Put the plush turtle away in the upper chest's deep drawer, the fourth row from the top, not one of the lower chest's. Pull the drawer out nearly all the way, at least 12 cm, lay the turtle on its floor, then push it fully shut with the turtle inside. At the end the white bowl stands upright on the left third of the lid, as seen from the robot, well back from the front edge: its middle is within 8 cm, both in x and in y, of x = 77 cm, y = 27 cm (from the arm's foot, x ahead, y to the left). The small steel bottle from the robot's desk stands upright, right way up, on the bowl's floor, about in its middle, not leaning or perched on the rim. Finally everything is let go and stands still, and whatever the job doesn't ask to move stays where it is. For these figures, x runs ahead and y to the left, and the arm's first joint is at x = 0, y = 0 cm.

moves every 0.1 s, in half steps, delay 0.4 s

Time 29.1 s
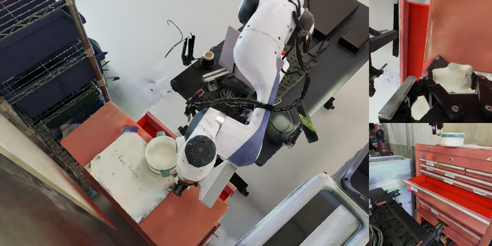C563 R504743323491599511447505415056e567663422

R534614542505438518490
R525622531501438512490
R506624511497438501490
R494624499496438494490
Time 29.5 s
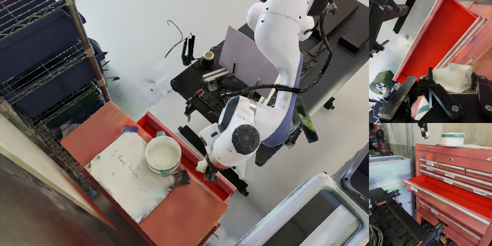C563 R520750338477596516488513402056e576651435

R474624486492440490490
R467622481489444486490
R467620481487454485490
R468618483486462487490
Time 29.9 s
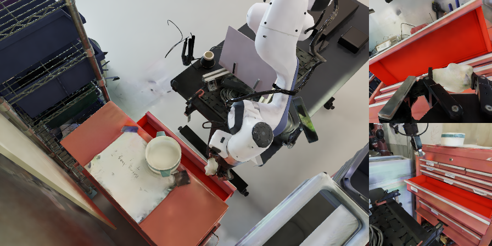C563 R525776343467594503534515407056e576650436

R484608486490478493490
R497600492495492498490
R506582492
R503574493
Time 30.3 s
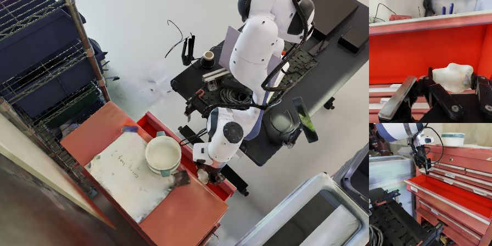C563 R518802341477596485568505427055e564661425

R496560498
R496550498
R501532498
R501522498
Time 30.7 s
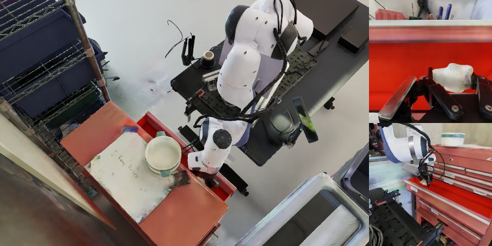C563 R517823340481596481573501432055e556675416

R501508498498500499522
R499502497498500499522
R501500498500500500522
R503500499500502500515
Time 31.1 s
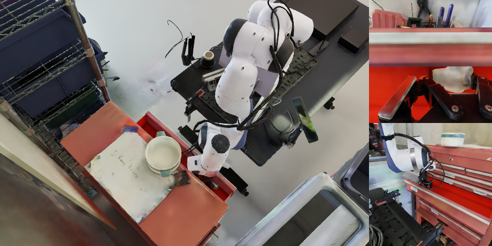C563 R516833340481596481573501432055e556683411

R503500499500502500507
hold
hold
hold
